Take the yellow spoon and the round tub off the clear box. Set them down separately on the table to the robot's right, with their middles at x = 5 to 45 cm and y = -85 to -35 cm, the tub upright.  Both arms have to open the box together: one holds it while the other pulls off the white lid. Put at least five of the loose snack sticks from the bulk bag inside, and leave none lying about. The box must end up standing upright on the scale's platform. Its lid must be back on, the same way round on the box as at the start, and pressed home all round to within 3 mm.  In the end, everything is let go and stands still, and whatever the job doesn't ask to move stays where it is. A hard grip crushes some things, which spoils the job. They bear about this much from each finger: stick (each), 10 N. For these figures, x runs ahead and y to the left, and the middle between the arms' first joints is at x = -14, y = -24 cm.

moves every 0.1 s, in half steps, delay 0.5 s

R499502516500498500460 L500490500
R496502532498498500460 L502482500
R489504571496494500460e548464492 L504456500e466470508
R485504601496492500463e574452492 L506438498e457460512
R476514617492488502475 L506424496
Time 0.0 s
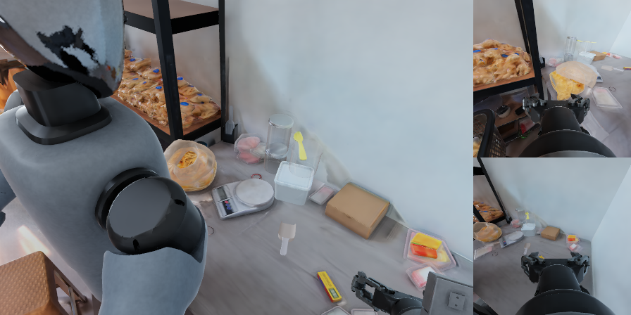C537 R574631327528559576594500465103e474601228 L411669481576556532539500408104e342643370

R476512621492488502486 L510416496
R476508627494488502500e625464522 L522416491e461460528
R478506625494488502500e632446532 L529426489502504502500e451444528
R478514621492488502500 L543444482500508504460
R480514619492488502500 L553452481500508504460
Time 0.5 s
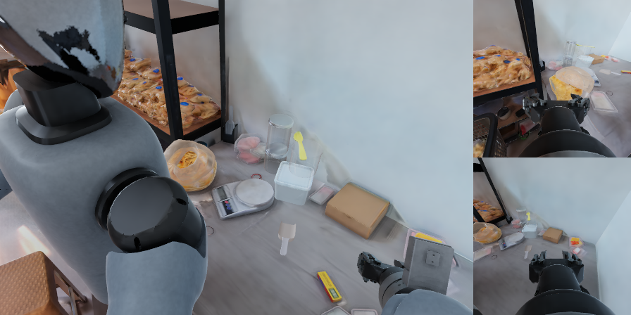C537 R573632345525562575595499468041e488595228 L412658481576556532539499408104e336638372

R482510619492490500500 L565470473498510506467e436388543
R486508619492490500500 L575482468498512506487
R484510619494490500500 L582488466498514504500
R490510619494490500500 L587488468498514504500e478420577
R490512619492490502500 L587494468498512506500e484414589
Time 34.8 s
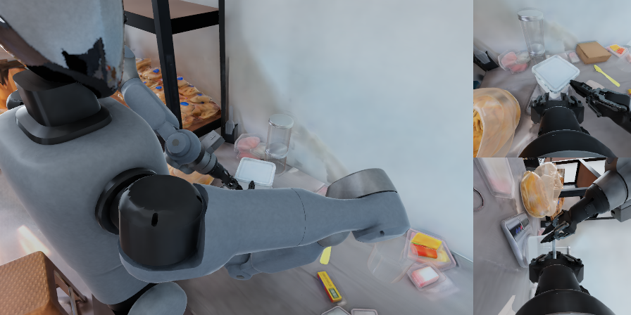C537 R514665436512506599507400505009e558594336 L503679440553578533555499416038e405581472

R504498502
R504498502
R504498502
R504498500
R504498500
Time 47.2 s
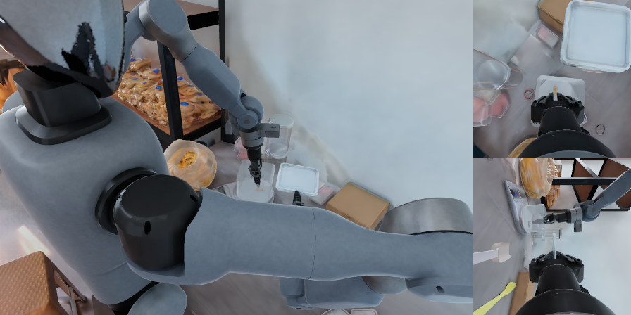C537 R546656416513500599500400500009e563579303 L520686451516599499487501401014e449544448

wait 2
L498486500
L496474500
L492442502
L488418501
L488400503
L484398501
L468408506500504502500
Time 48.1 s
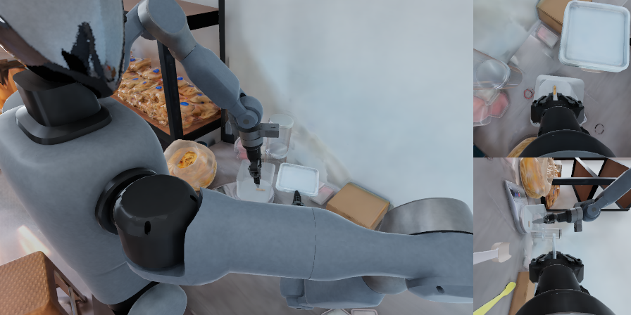C537 R546656416513500599500400500009e563579303 L520684451517599499487501401014e447541447

L457420512502508502500
L431440521504510502500
L411454530506512504500e441440471
L393470533506516506500e442442467
L388474539508520506500
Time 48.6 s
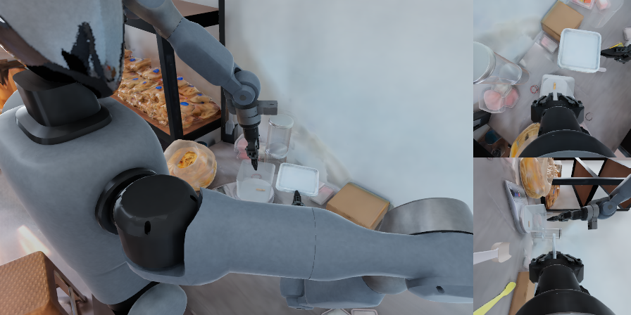C537 R546656416513500599500400500009e563579303 L515662452516599499486501401014e437528444

L382484538508520506500
L382488536508520506500e435464475
L381494534508524508500e441466471
L380496538510526508500
L385498534510524508500
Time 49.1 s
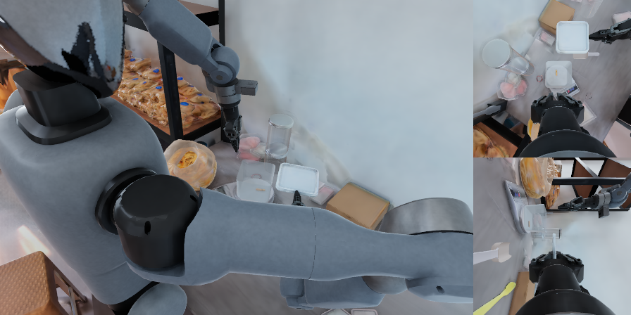C537 R546656416513500599500400500009e563579303 L494651461514599502473506404014e422515439

L391500531510522508500
L423500522506516504500
L447500513502510502500
L474500505
L490500500
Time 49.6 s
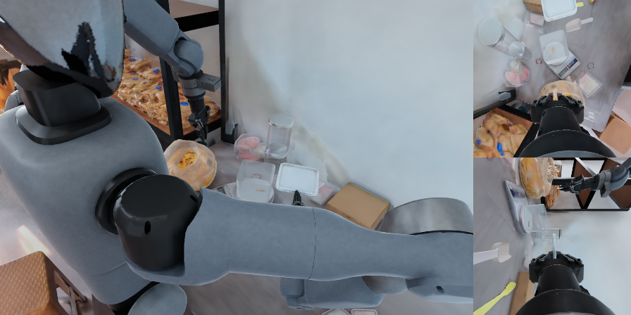C537 R546656416513500599500400500009e563579303 L466649472510599509452513413014e406509435

hold
hold
hold
L500508500
L500518502500502502500
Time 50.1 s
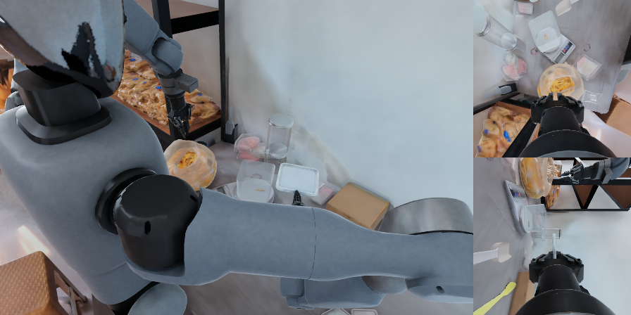C537 R546656416513500599500400500009e563579303 L454649475509599512444515418014e398507434

L504542504502504502500
L508560508502506500500
L506570506
L506570508500504502500
L506562508e516546549
L506554506e506544546
L504538506
L504526506
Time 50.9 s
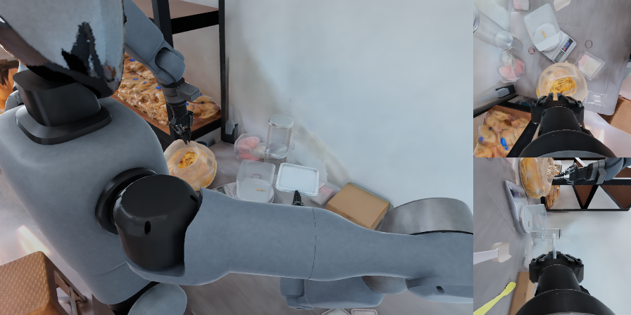C537 R546656416513500599500400500009e563579303 L455659476508599512442515420014e403512440

L502518506
L502514504
L502510504
L502506504
L502504502
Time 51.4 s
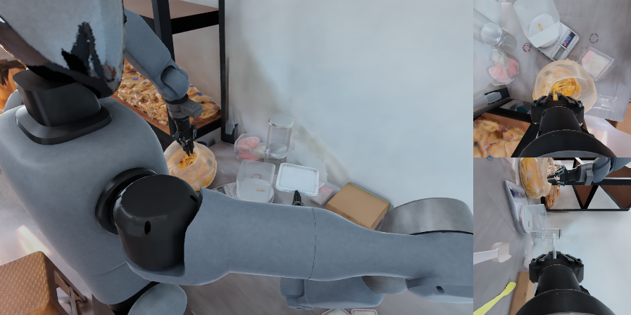C537 R546656416513500599500400500009e563579303 L457671477508599512440515421014e406520448

hold
L502500502500500500494
L500500502500500500494
hold
hold
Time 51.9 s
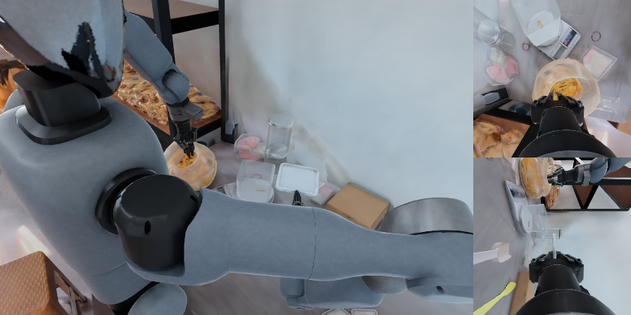C537 R546656416513500599500400500009e563579303 L457673478508599512440515421014e408522450

hold
hold
hold
hold
hold
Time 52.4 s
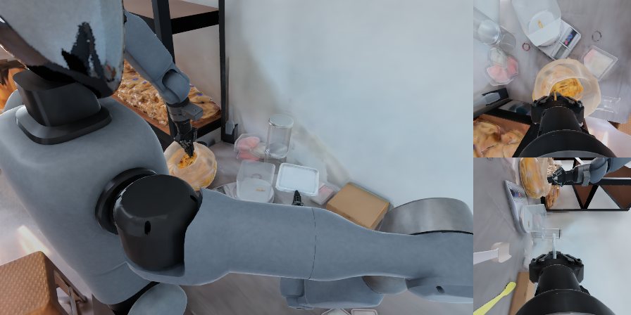C537 R546656416513500599500400500009e563579303 L457673478508599512440515421007e407521449

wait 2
L500498500
L500496500
L502488496
L502480492
L503470486
L503462480
L503440480
L499422482
L498414490e446458453
L492416492e444464453
L498438494
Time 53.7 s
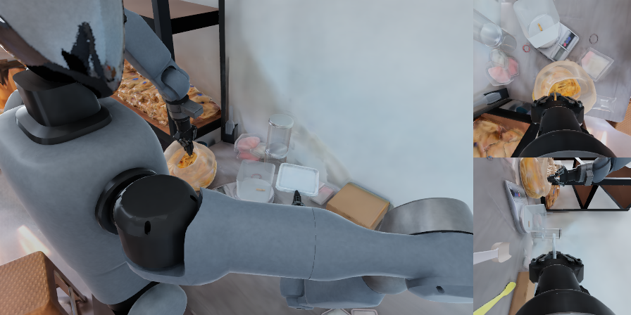C537 R546656416513500599500400500009e563579303 L457668475508599512441514421007e404518446

L500458496
L496482498
L498492500
hold
hold
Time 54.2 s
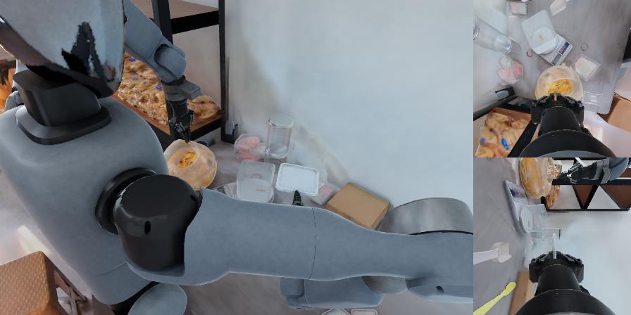C537 R546656416513500599500400500009e563579303 L456650472508599512440514421007e396510437

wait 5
L516500495498498498500
L531500488
L569500473496498496500
L596500461492496494500
L614502456492498494500
L618504456492496494500
